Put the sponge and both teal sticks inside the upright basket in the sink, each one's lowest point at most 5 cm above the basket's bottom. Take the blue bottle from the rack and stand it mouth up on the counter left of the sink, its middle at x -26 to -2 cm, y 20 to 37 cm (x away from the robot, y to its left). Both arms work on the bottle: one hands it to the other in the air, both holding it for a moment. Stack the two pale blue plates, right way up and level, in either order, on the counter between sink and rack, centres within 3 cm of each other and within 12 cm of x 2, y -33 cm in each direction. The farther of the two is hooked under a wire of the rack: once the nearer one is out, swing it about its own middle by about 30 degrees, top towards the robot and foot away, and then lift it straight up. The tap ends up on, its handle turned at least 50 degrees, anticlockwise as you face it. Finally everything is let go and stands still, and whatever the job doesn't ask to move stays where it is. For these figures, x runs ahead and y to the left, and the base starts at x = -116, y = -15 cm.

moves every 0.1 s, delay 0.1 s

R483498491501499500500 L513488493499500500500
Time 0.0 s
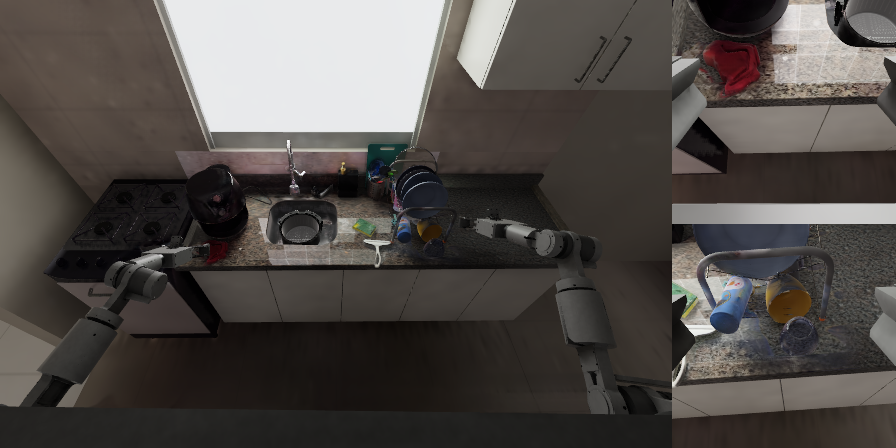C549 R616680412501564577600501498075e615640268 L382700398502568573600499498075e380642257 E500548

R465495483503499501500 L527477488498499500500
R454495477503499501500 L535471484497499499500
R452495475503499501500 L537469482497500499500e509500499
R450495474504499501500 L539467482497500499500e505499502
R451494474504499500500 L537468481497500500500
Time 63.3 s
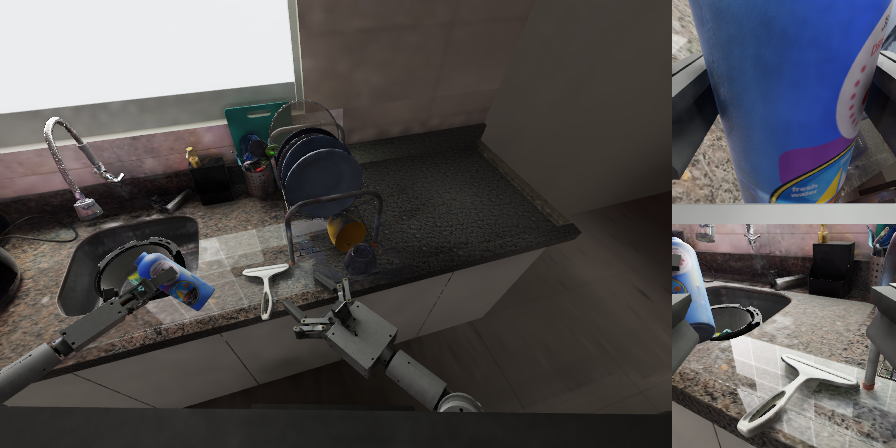C548 R478633326426514566567503574072e583622203 L396648341550523583562423483060e302573267 E500549

R502495501502501496500 L445506494502496514500
L444505493502496515500e492474488
L443505493503495515500e494477486
L443506490502495514500
L445504490502495514500
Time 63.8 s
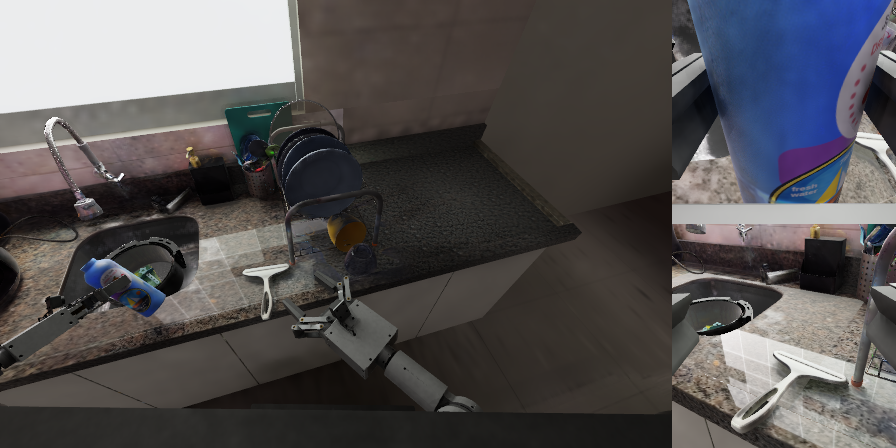C548 R479631326427515567568501573072e584622203 L366651338536530588581444486061e298560263 E500549

L445503491502495514500
L444504490502495514500
L444502490502496514500e498488489
L445501489502496513500e498489487
L443503487502495514500
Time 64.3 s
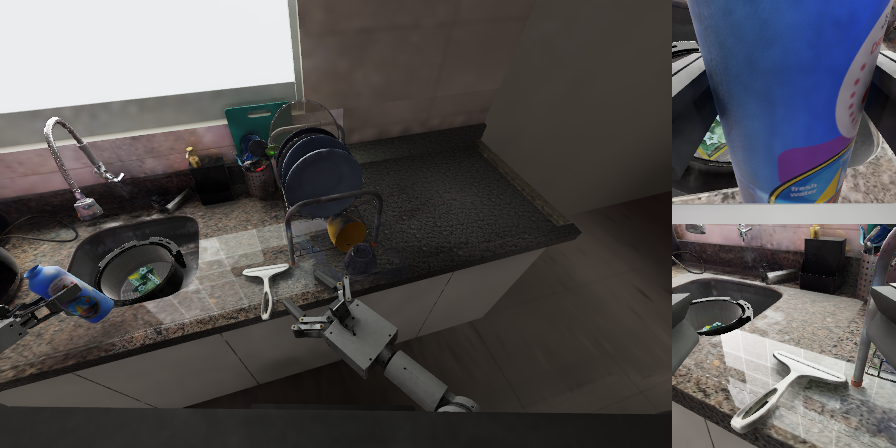C548 R479631326427515567568500573072e584622203 L335652334520533592594468491061e297553261 E500549

L445502488502495514500
L446501488502495513500
L445501488502495513500
L448501490502495513500
L450502490502496513500
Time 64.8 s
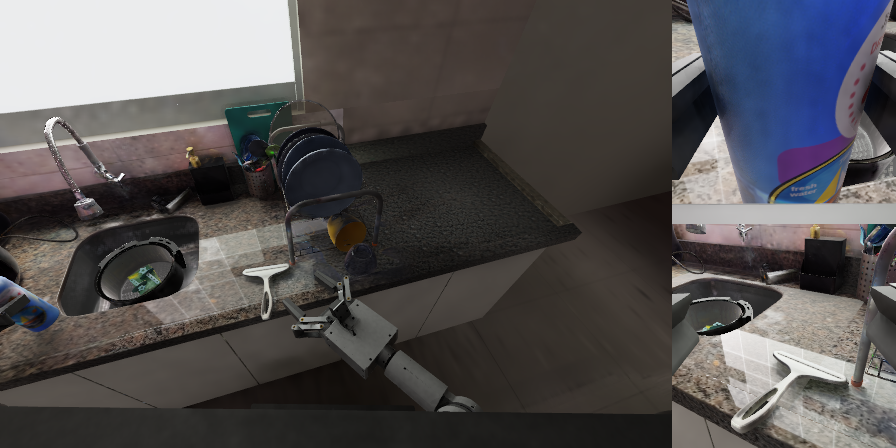C548 R479631326427515567568500573072e584622203 L309653328505532595599490498061e297553258 E500549

L466509492501498508500e501510484
L481516495500498503500e502515483
L490517496
L495516498
L499509500
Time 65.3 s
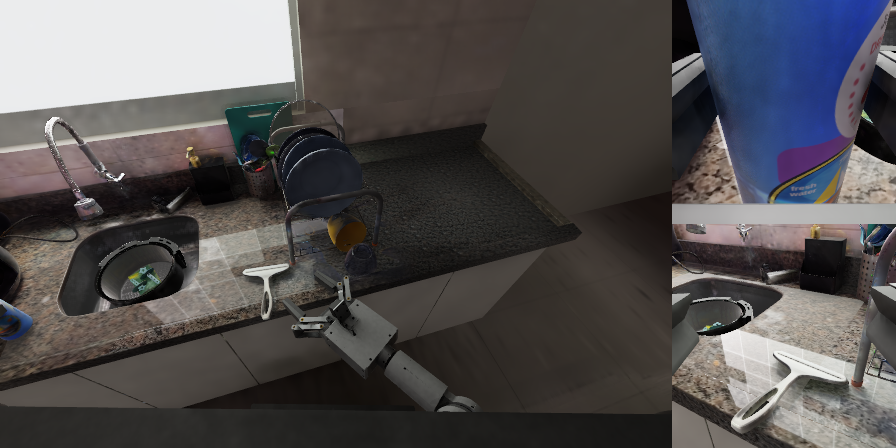C548 R479631326427515567568500573072e584622203 L295659326497531595600501502061e297558252 E500549

L500502500
L500500500500501500514
L500500500500500500513
L500499500500500500509
hold
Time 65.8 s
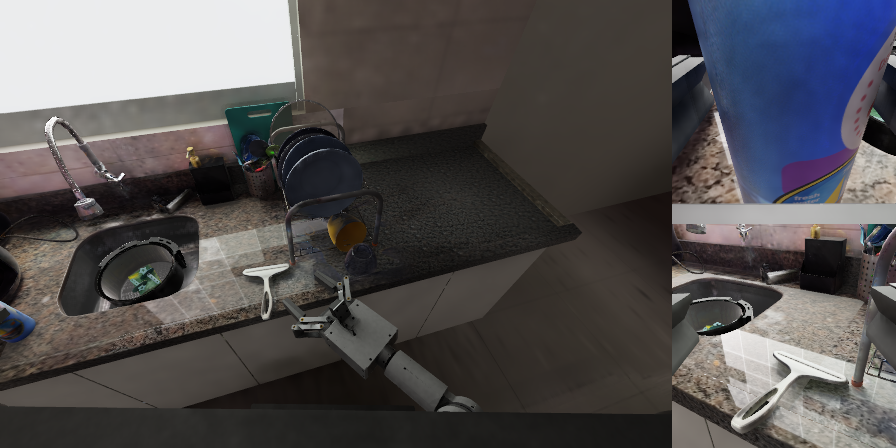C548 R479631326427515567568500573072e584622203 L294661325498531595600501502071e297560251 E500549

hold
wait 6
L501495482
L502489464
L514494467499503501500
L526500476498505502500
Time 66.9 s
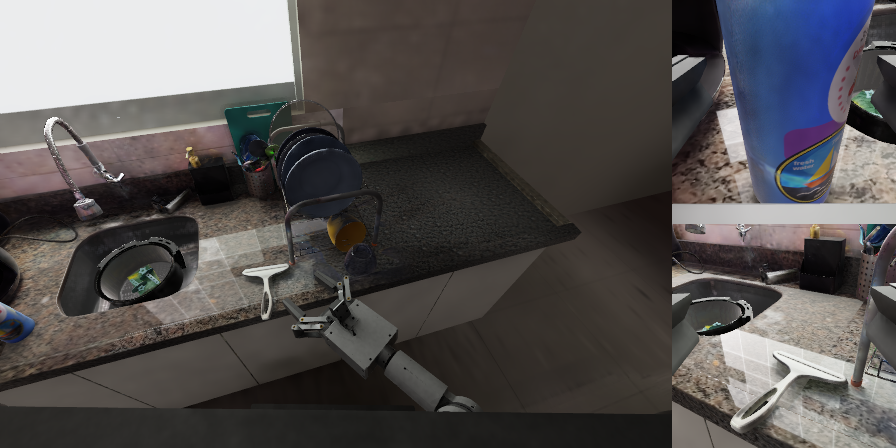C548 R479631326427515567568500573072e584622203 L297658315500531595600502500072e297558248 E500549

L541506486497508501500
L552510494496510501500
L555512497496511502500e500500495
L554512499496511502500e501501493
L553513505496509502496
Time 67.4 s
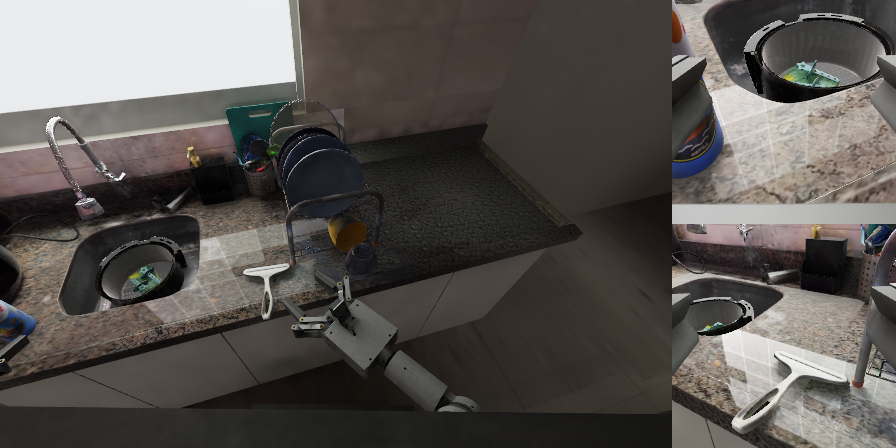C548 R479631326427515567568500573072e584622203 L323663311516538591598505481072e298559247 E500549

L553513512496507502500
L546511525496503504500
L541510535497499505500
L532509543497495504500e504520496
L526508550498492504500e506527494
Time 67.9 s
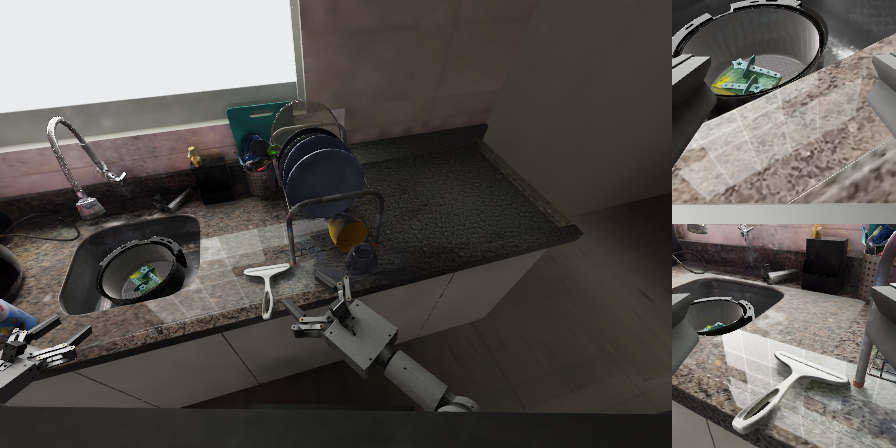C548 R479631326427515567568500573072e584622203 L347669325515545588597512477068e299566249 E500549

L522507552498491504500
L520506553498491504500
L519505554499490504500
L520505554499490504500e523555515
L517501556499490506500e528555523
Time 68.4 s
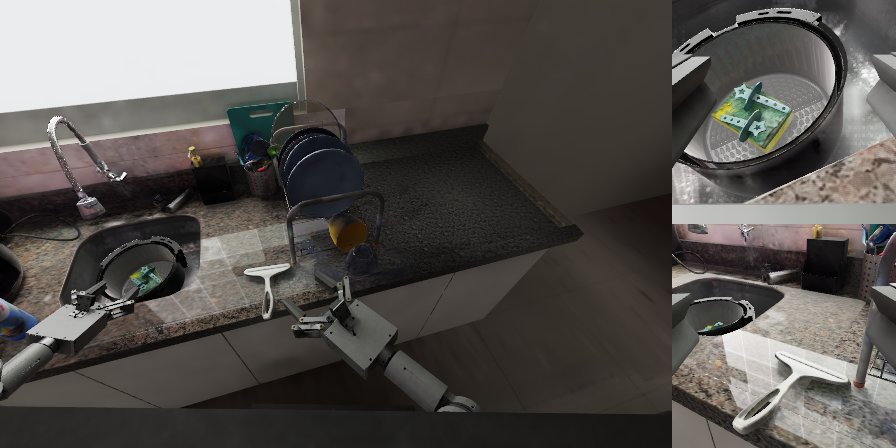C548 R479631326427515567568500573072e584622203 L357672350498548588597522491068e305584253 E500548

L514498557498489508500
L506492554497490511500
L501486553497490513500
L493480547498491514500e535530540
L489475541498492515500e532522534
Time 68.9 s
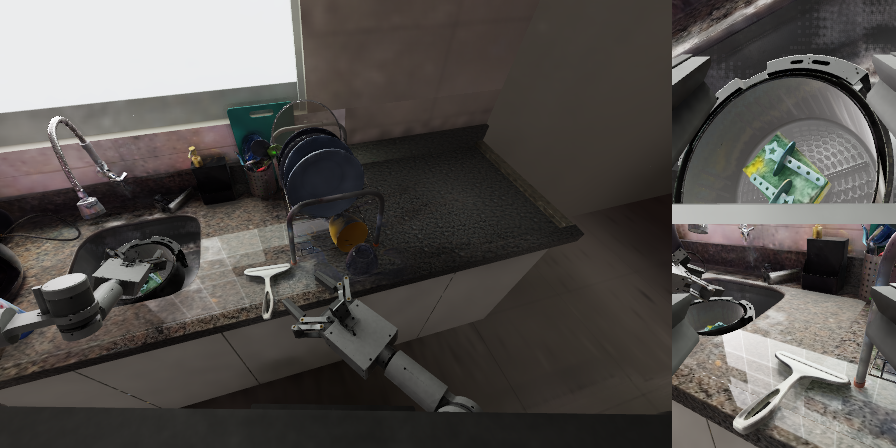C548 R479631326428515567568500573072e584622203 L359668381469548582589546507068e323607274 E500548

L485476535497492515500
L484475533496493515500
L483474533496493516500
L482473534497492516500e532511529
L483475533497493516500e534511525
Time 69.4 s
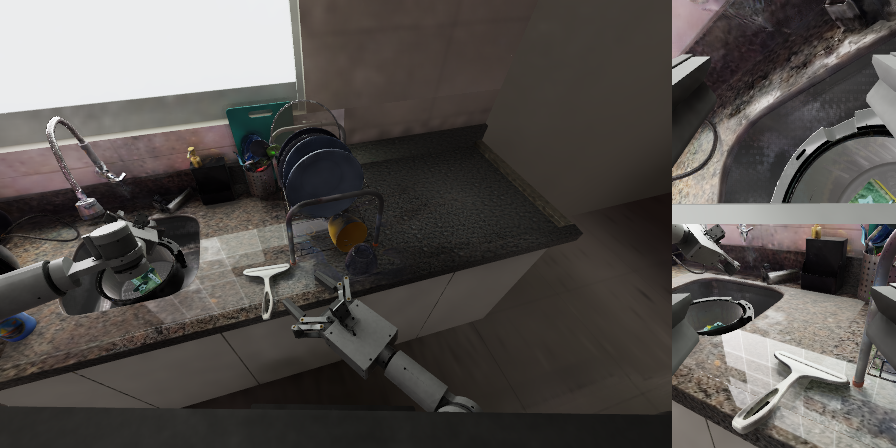C548 R479631326428515567568500573072e584622203 L349655399444539573568572514068e337612292 E500548

L484476532497493516500
L482478531497494515500
L481480530498494513500
L479492527499497507500
L477502525500499502500
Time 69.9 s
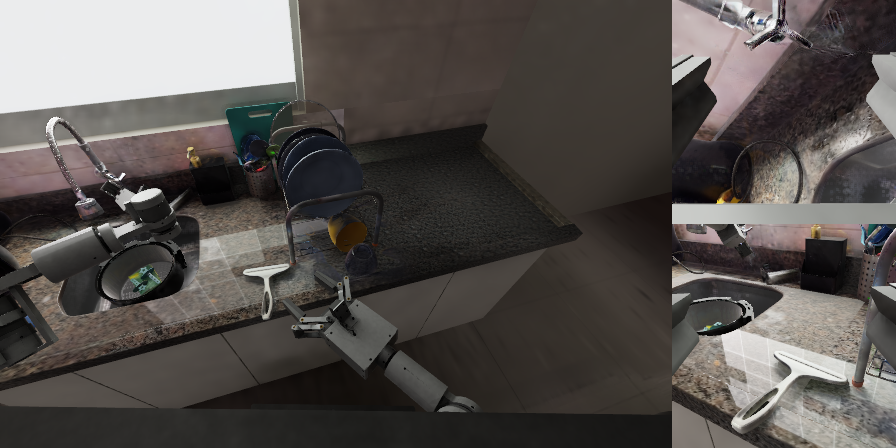C548 R479631326428515567568500573072e584622203 L339646415429526565547587517068e349612305 E500548

L486503513
L497500503
Le502503497
hold
hold
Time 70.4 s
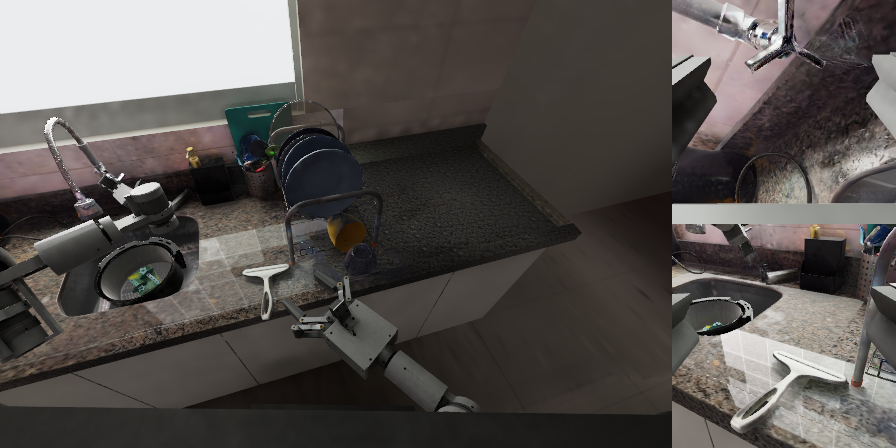C548 R479631326427515567568500573072e584622203 L334647418427526564546587517068e349611307 E500548

hold
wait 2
L490503505499500500495
L480505510499501499495
L480505511499500500494
L484504511
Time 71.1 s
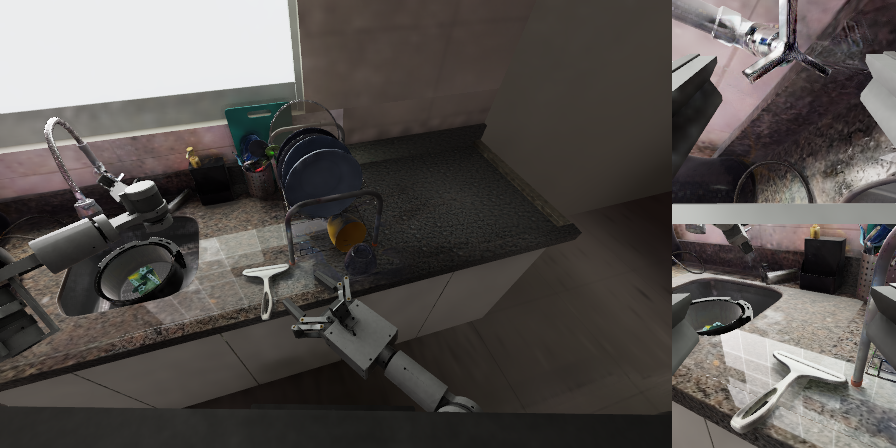C548 R479631326427515567568500573072e584622203 L328648421428526564546587516063e348610307 E500548

L486504511
L487504511
L493502506e502503498
L498501502e502504496
L500500500500500499495
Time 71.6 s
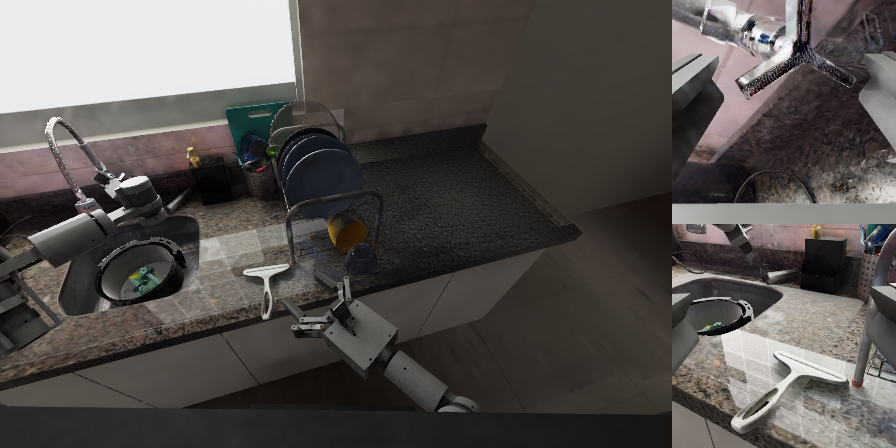C548 R479631326427515567568500573072e584622203 L323650426428527564547587516063e348610308 E500548

L500500500500500500495
L499500500500500500489
L500500500500500500489
L500500500500500500489
L500500500500500500489
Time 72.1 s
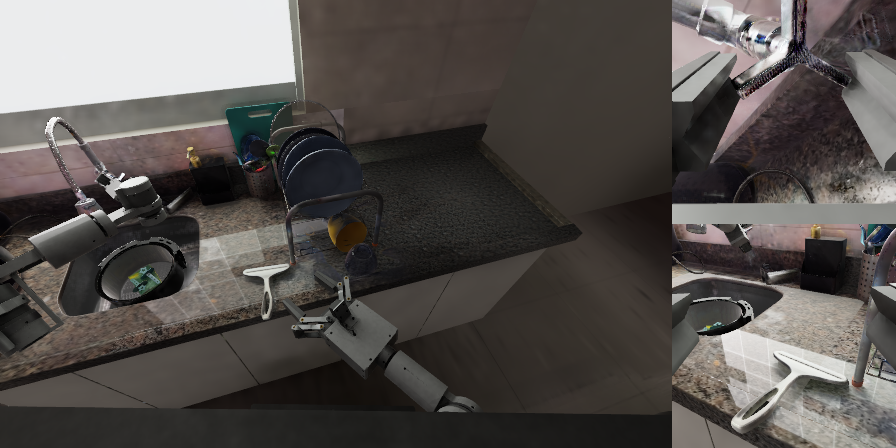C548 R479631326427515567568500573072e584622203 L324650426428527564547587516047e349610308 E500548

L500500500500500500489
L500500500500500500495
L500500500500500500495
L500500500500500500495
L500500500500500500505
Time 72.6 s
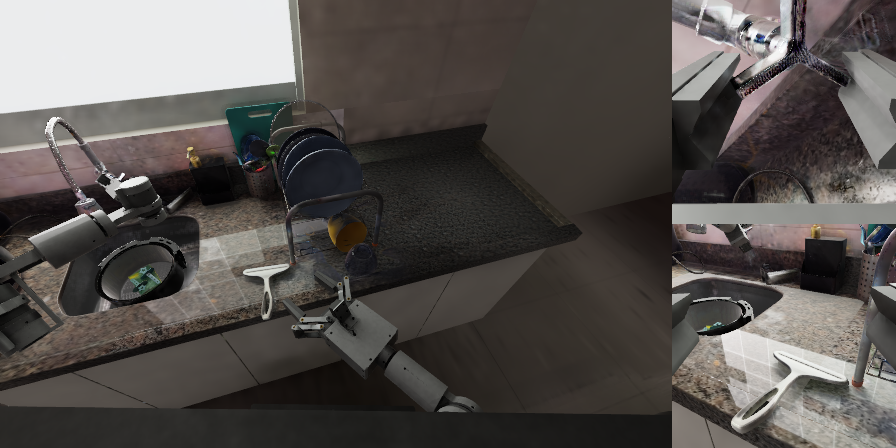C548 R479631326427515567568500573072e584622203 L324650426428527564547587516046e349611308 E500548

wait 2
L499500500505499496500
L500500501511497491500
L501502501515495487500
L501503501517494485500
L501502502518494485500
L502502502518493484500e512511494
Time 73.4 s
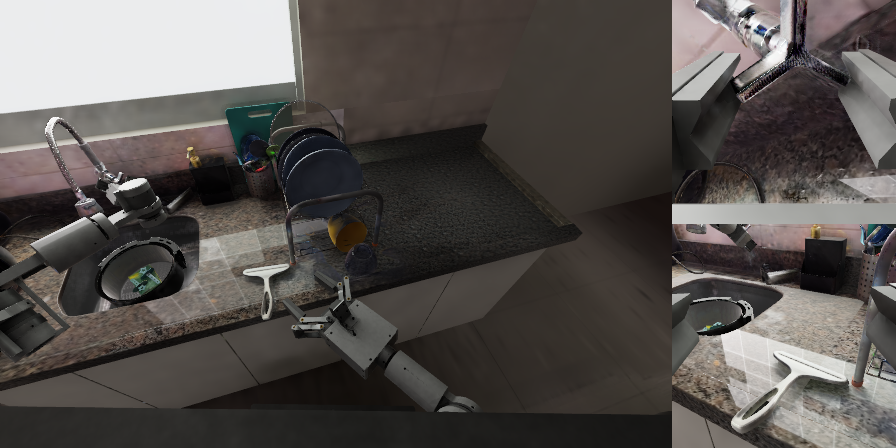C548 R479631326427515567568500573072e584622203 L324651426429527565563565542046e351613306 E500548

L501501502518493484500e513511494
L501501502519493483500
L502502502519494483500
L503502503519494484500
L502501503519493483500
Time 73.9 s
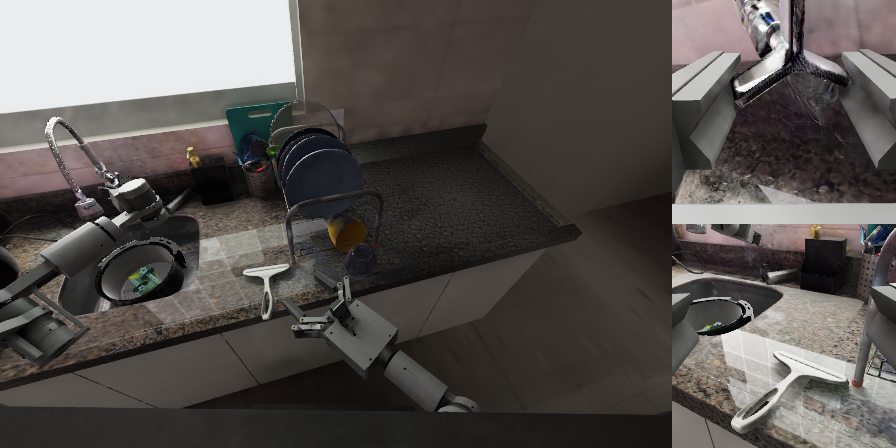C548 R479631326427515567568500573072e584622203 L325652428429527565571528565046e356618304 E500548

L502499503520493482500
L502500502516494487500
L501500501511496491500
L501499501506498495500
hold
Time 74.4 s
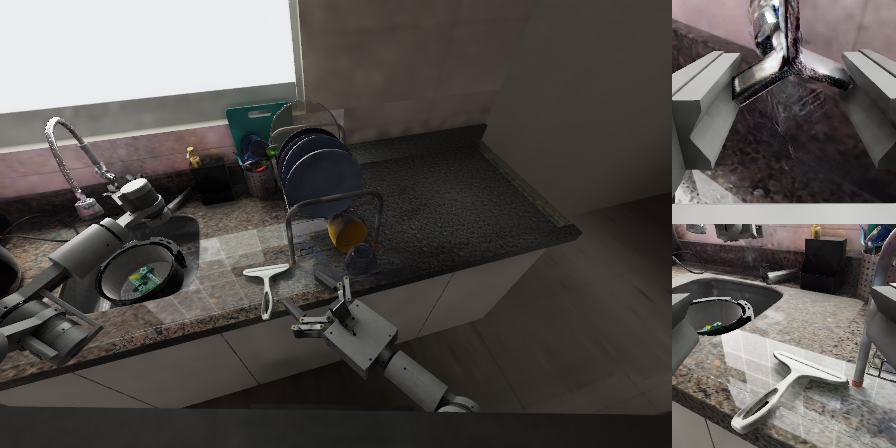C548 R479631326427515567568500573072e584622203 L325652429429526565566491575045e360620303 E500548

L500500500500500499518
L499500500500500499518
L499500500500500500515
hold
hold
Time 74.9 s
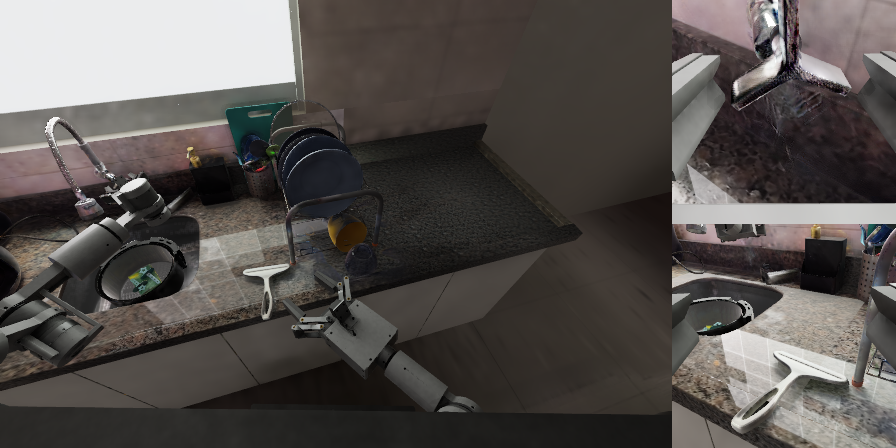C548 R479631326427515567568500573072e584622203 L325651429429526565565490575062e360621302 E500548

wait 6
L515494487
L530489475
L541487474497504503500
L547483478494508506500
L549482481493510508495
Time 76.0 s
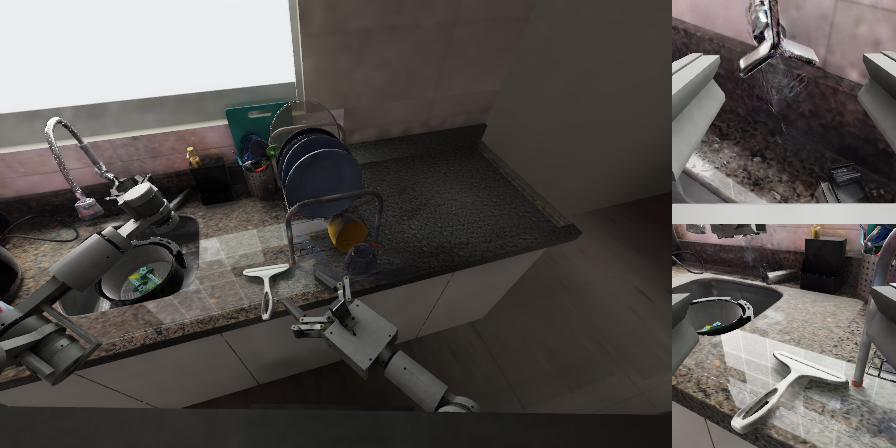C548 R479631326427515567568500573072e584622203 L339646420431526567569495572062e361624298 E500548

L549481483493511508495e507509486
L550481484492512508495e509508488
L550481484492512508495
L549481485493511508492
L550480485493511508493
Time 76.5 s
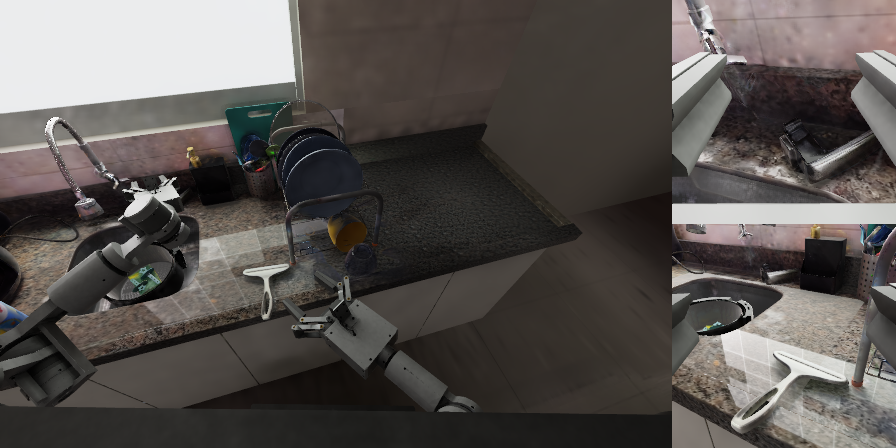C548 R479631326427515567568500573072e584622203 L365635411442526578582517555054e365627292 E500548

L552480484492512508494
L551480485492512508500
L551479485492511508495e522503505
L551479485492511508495e526502506
L552480485493512507493
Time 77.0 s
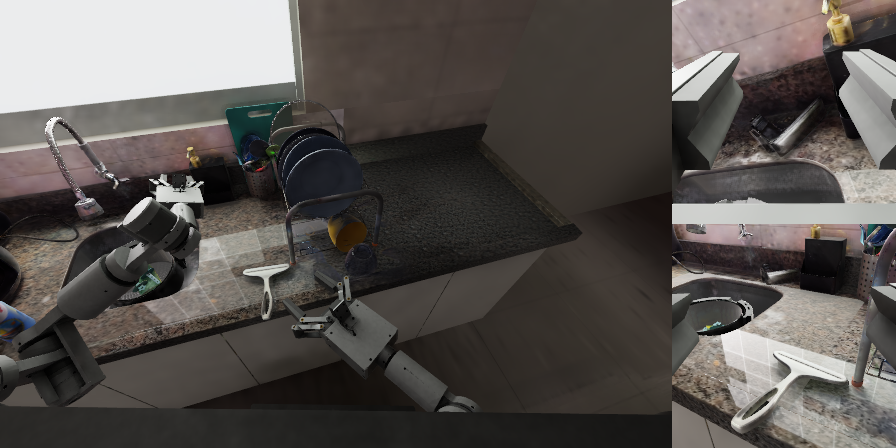C548 R479631326427515567568500573072e584622203 L396624401457531585587540529044e374627296 E500548

L551479485493512508495
L551480486493511508495
L552480487493511507500e524482532
L553479486492512507500e525476537
L551478488493512508500
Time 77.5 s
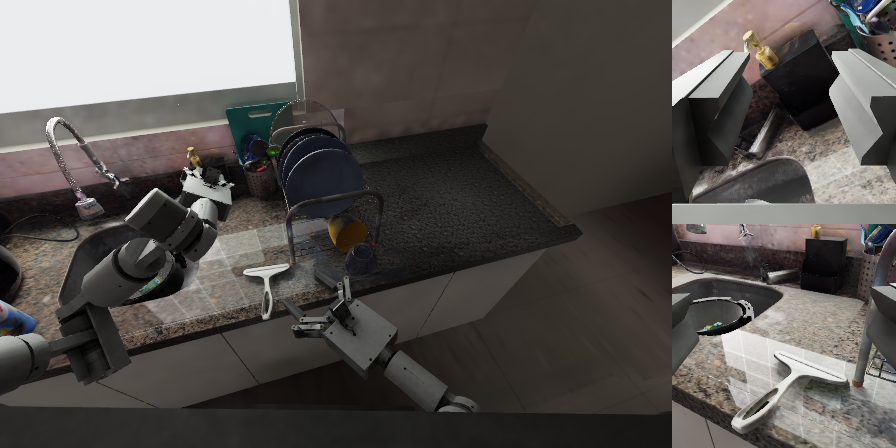C548 R479631326428515567568500573072e584622203 L423613393470538588583556504037e388620308 E500548

L552478488493511507500
L553479488493511507500e531460541
L553477489494512507500e529453542
L552477489493512508500
L553477488493512508500
